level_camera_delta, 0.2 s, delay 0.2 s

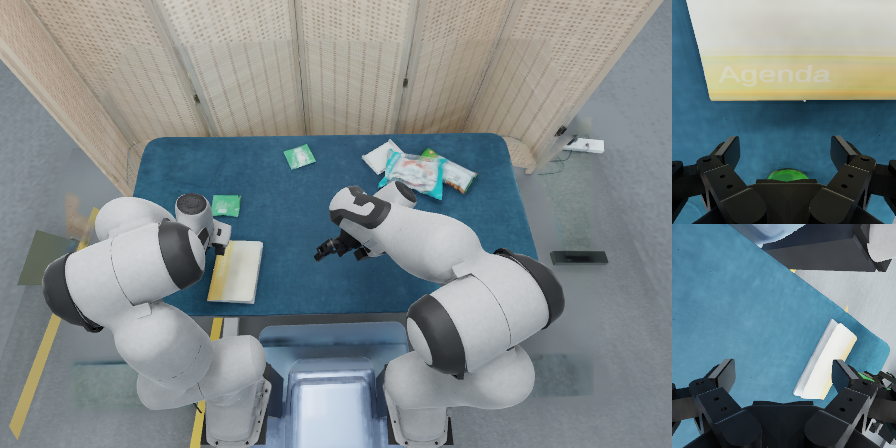R -18 1053 446, -56 81 -16, -71 -57 -41, 85. L -415 1146 487, -21 98 0, -6 -1 -100, 80. Camera 1211, 0 89 46, 100 0 0

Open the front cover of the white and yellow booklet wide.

R462523505491520508495 L497522502500500500501
